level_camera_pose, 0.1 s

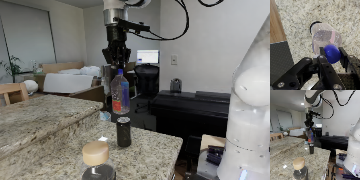R -65 74 617, 2 100 0, -61 1 -79, 30. Camera 408, 0 24 97, 100 2 0
R484518404502600500439501421030

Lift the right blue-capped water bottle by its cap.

R485522407500600500441500419000
